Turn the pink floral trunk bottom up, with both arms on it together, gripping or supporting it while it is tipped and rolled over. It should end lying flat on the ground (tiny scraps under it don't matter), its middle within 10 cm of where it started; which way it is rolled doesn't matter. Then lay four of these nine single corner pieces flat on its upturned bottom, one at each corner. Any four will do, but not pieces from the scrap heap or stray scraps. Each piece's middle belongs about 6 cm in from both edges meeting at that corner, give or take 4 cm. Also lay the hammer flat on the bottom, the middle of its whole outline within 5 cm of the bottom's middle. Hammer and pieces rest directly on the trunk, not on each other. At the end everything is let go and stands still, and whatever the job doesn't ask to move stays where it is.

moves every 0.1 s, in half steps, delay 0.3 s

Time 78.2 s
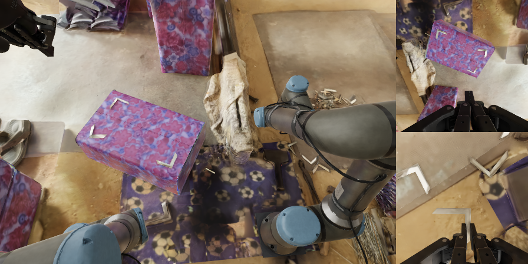C561 R586748400502600500461501408009 L418585346502595531400503498000

R416362453500460502491
R446412463500474500491
R476462482500488500491
R493492495
hold
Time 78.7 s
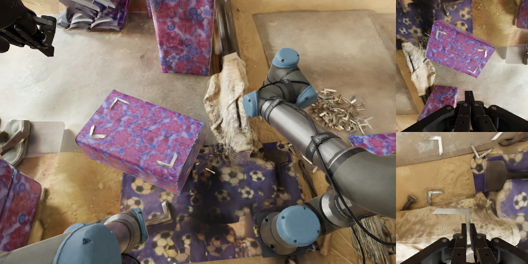C561 R562712393500600501495501400009 L418585346502595531400503498000

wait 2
R478502500500490500491
R422502503500466500491
R343502500500432502491
R276504486498404502491
R235506459498388504491
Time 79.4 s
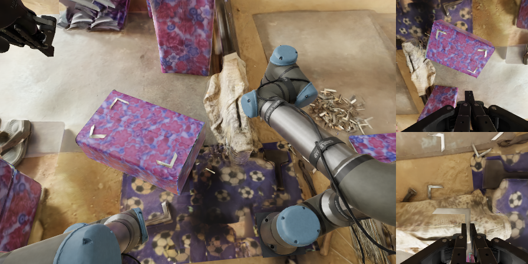C561 R558709392500600501502501400009 L418585346502595531400503498000

R227508430500384504491
R247508408500392504491
R297508406500410504491
R369506429500440502491
R443504465500472500491
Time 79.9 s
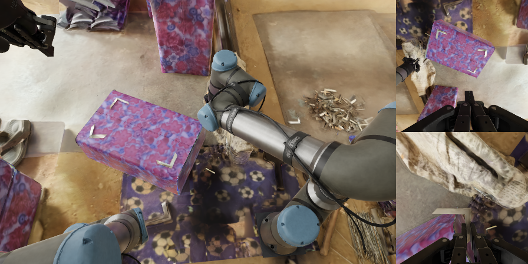C561 R506710384497600500571502430009 L418585346502595531400503498000

R485502491500494500491
hold
hold
hold
hold
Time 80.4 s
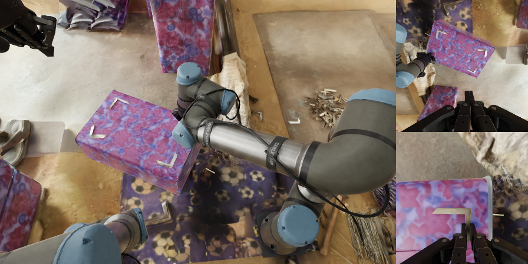C561 R483711373496600499591503458009 L418585346502595531400503498000

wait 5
R500510500
R500518500
R500516500
R500514500
R500514500
R500518500
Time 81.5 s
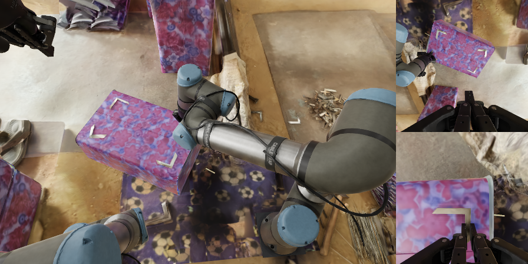C561 R484713373496600499591503458009 L418585346502595531400503498000

R500512500500500500535
R500510500500500500535
R500504500500500500535
R500502500500500500524
R500498502500500500511
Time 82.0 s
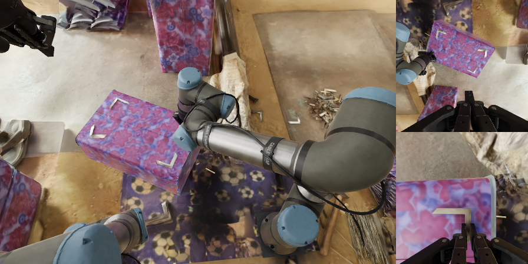C561 R484716373496600499591503458020 L418585346502595531400503498000

R500494500
R500484500
R498472500
R496464502
R496464500
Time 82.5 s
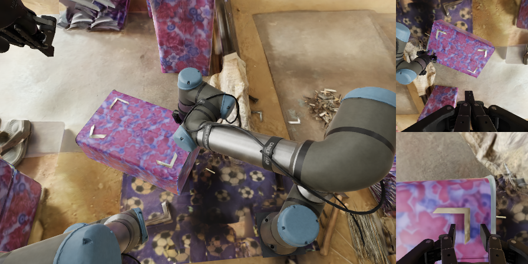C561 R484716373496600498591503458043 L418585346502595531400503498000

R498478500
R498488500
R498496500
R498496500
hold
